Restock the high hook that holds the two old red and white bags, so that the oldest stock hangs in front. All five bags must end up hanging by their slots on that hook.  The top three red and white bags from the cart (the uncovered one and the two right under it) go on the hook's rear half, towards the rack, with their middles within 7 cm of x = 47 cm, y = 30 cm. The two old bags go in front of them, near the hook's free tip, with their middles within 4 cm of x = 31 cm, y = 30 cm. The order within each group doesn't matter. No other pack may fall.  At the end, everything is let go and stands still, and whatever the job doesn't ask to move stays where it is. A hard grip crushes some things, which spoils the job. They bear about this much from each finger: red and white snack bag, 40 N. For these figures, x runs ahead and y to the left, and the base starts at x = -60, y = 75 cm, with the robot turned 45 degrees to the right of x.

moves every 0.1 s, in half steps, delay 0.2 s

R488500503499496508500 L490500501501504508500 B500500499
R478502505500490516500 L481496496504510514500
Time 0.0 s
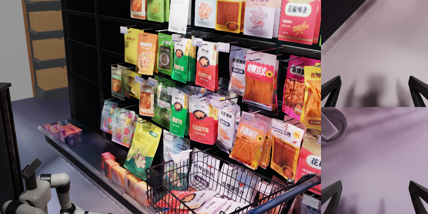C520 R455912615575564481490482402089e337862638 L466919751572569502484520403089e350862757

R455502509500480534500 L460490499508520529500
R433506510500472548500 L441488493509528543500
R427498511498468555500 L436480502512532549500
R426494507498468555500 L434480506512534551500
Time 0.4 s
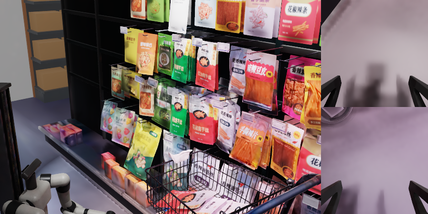C520 R444916618559580489506482402089e337858631 L456921751555584498469518407089e352858764

R425494509499468557500 L432480506512534553500
R422494505499468557500 L432478508514532553500
R426490503499468557500 L437476514514532551500
R422492491497470557500 L440474519514532549500
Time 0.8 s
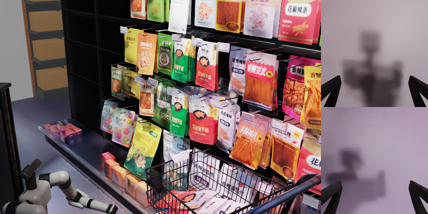C520 R429916623524597500536491407089e341845618 L441918750518598496443507418089e361844775

R438472483498472549500 L455456528513528541500
R451454476499474538500 L468440534510528533500
R469430459497476527500 L485418544508526519500
R476418451498474518500 L494408551506526513500
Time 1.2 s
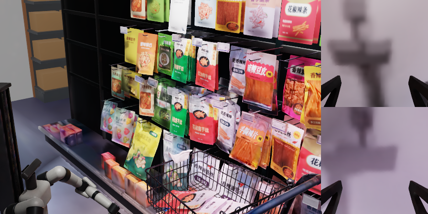C520 R412913624486599501556508418089e350825610 L428913753484599503427490433089e371824780

R488396437499476508500 L505392560500524504500e492380537
R495380426500480500500 L516378563498524496500
R504362419501480492500 L525362574497520490500
R506356413502480486500e436378469 L526358580496520486500
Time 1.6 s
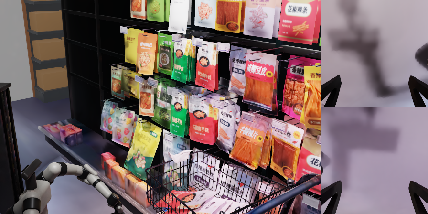C520 R408896614478597498568514428089e349804604 L427894764480598506417486446089e371802786

R505354409502480486500 L524358580494520487500
R503350411504482485500 L522360582494520487500
R503352421506482485500 L519362574492518487500
R501356423506484485500 L516362565490518487500
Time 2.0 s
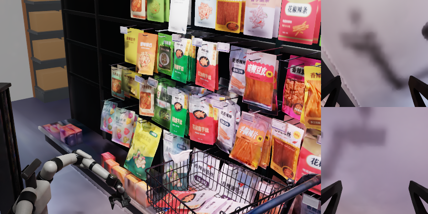C520 R410868597488599498579509440089e337783599 L432866779489599505409492459089e360782794

R499362442512486480500 L509366539482516486500
R495370456517490478500 L498374518476514487500
R485382474527496475500 L483386496466512488500
R482386488533498472500 L477390477460510487500
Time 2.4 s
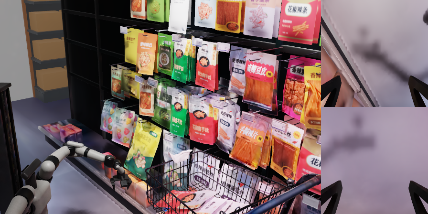C520 R411841587502600506587501450089e324771599 L434839787498600494404496471089e347770797

R481394512541500469500 L466396448452508488500
R481398526544504464500 L459400426446506488500
R478404539550506462500 L451404407440506489500
R477406541552508462500 L448406400438506487500
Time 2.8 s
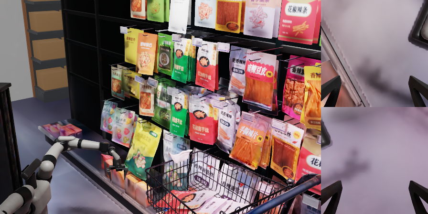C520 R409820591522591535587498450089e311763601 L429818777505592460403496477089e335763797

R475410545552508462500 L445410398436504488500
R477408547552508462500 L448410400436504490500
R478404551552506462500 L448408400436504488500
R478404551552508460500 L447406398436504488500
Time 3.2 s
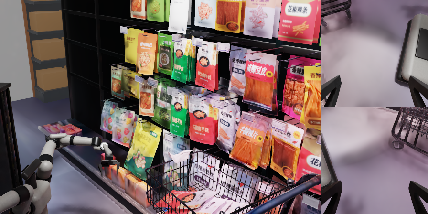C520 R404802601546562563583496444089e298759606 L418800756508564424401494484089e323759796

R478406551554508459500 L445406398436504488500
R478404551554506459500 L447404398436504488500
R478404551552506460500 L447406398436502490500
R476404553552508462500 L448406400436502490500
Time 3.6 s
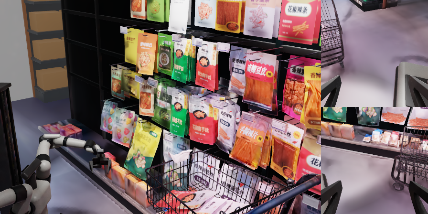C520 R400783612561518577579497438089e288758610 L407781735509522403401496490089e314758795

R477412547548506464500 L451414411442504489500
R481420541542506467500 L456424421448504490500
R487446526527504477500 L471446445463502494500
R490464519516502486500 L481466460476502499500
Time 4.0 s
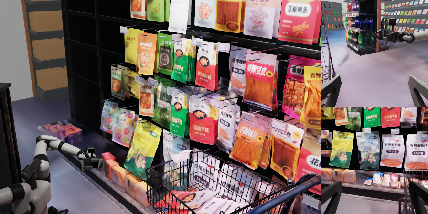C520 R397766622564476573576500435089e282759614 L398764717507482402400500493089e310759794

R495480505507502493500 L494484483488500499500
R496492502 L497494492
R498496498 L500498496
R498496498 L500498496
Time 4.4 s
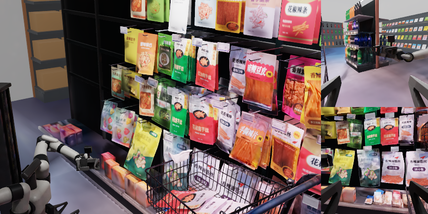C520 R396762624562467571575501434089e280760615 L395760713505472404400501494089e310760794

R500496498 L500498496
hold
hold
hold
R500486500e500486500 L498484500e498486500
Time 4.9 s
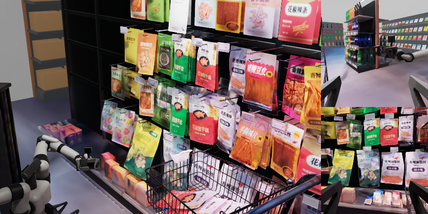C520 R396762624563467571575501434089e280760615 L395760712505472404400501494089e311759794

R500472500e500472500 L498472500e498472500
R500468498e500464498 L503472506e496464500
R500478496e499462492 L507480509e501462506
R498466500e499454490 L502464504e503454508
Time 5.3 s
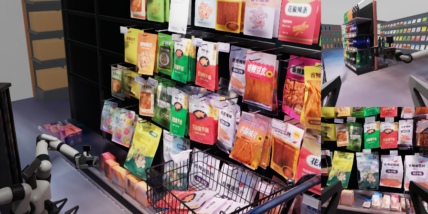C520 R396756624563466570574499433089e280757616 L395755711505470405400501495089e310756794

R497460504e497452488 L498462502e501454508
R497478504e498464486 L498476502e503464510
R499468506e501462488 L498464500e503462508
R500466502e501460488 L500464502e503462508
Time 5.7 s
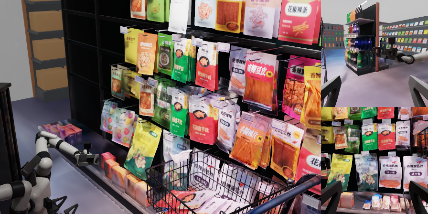C520 R396752624564466569574502433089e280751616 L395750712506470405400499494089e310751793

R498468500e498456486 L500468504e503456510
R498480500e498464486 L500478504e505464511
R498464504e501462488 L498466500e505462509
R500464502e499460488 L500464500e505462509
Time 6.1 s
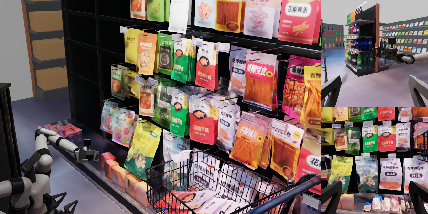C520 R396747623564466569574502433089e280746617 L395745712506470405400500494089e310746793

R498468502e498456486 L500466502e503456510
R498480502e498464484 L500478502e505464511
R498466504e498462486 L498466500e505462509
R500464500e501460488 L500466502e503460510
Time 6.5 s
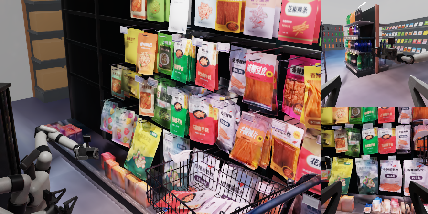C520 R395741624563465569574502433089e280741617 L395739712505471405400500494089e310741793

R500460500e501452488 L502458502e505454507
R500460500e499452488 L500462502e503454510
R500480500e498464486 L502478504e503466510
R500468504e501462488 L500464500e503462508
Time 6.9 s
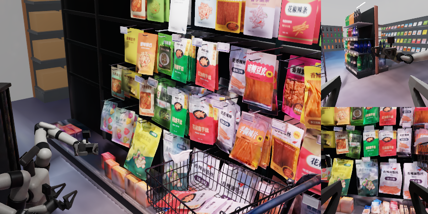C520 R396736623564466569574502433089e280735617 L395734712506470405400499494089e310735793

R500466500e499460490 L500464500e503460508
R498466500e499456488 L500468504e503456510
R498478500e498466486 L500478504e503466512
R498466504e499462488 L500466500e505462509
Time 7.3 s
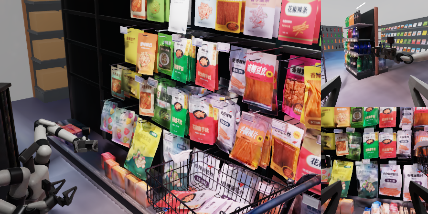C520 R396731623564466569574502433089e280730617 L395729712506470405400499494089e310730793

R500466500e499460488 L500466500e505460509
R500460500e501454490 L502458502e503454508
R500460500e499452488 L500462502e501454508
R498464500e499450488 L502464504e503452510
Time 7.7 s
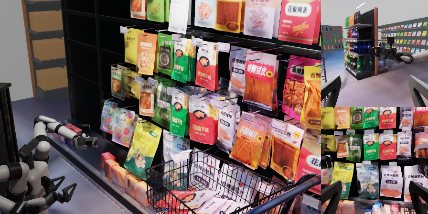C520 R396723624563466570574499433089e280724616 L395722711504470405400501495089e310724793

R498454504e499450488 L502450502e503450508
R498458502e499452488 L500460502e503452508
R500480500e500464486 L500478504e503464510
R500468502e501462488 L500466502e503464508
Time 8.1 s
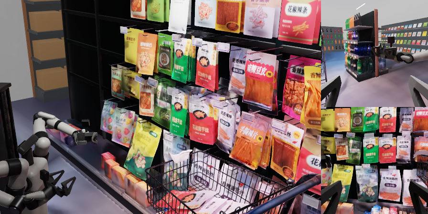C520 R395718624563465569574501433089e280718617 L395717712505470405400499495089e310718793

R500466500e499460490 L500464502e503462508
R498466500e499456488 L500466502e503456510
R498480502e498466486 L500476502e505464509
R498466504e498462486 L500466500e505462509
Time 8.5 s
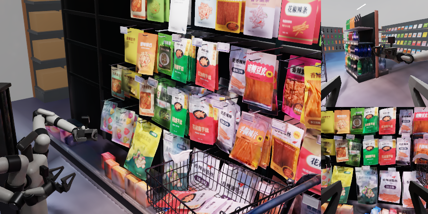C520 R396713623564466569574502433089e280712617 L395711712506470405400499494089e310712793

R500464502e501460488 L502466502e505462509
R500460500e501452490 L502458502e503454508
R500462500e499452488 L500462502e501454508
R498464500e499452488 L500464504e503452508
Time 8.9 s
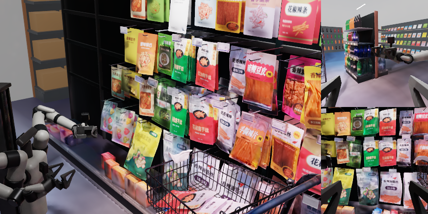C520 R396706624563466570574499433089e280707616 L395704711504471405400502495089e310706793

R500454504e499450488 L500450500e503450508
R498458502e499452488 L500460502e503452508
R498480500e498464486 L502478504e503464510
R500470502e501462488 L500466502e503464508
